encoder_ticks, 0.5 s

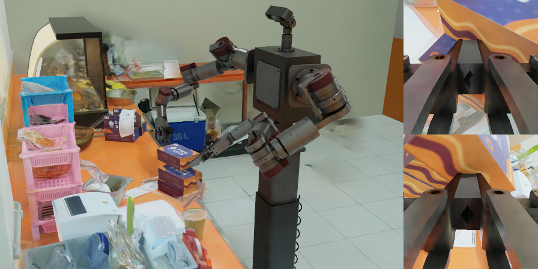R joints 135 -36 -137 -81 -47 -47 45, 439 -189 154, 20 92 -35, 54 19 82, 0. L joints 32 89 11 -108 -3 91 -94, 369 6 157, 67 -40 -63, -53 -85 -2, 0. Camera 936 1678 932, -32 -88 -34, -94 34 0
3584,1637,486,1130,1517,1517,2558,0,2407,3060,2169,823,2015,3085,975,0

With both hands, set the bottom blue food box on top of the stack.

3636,1583,467,1196,1511,1468,2548,0,2423,3045,2171,791,2033,3124,960,0
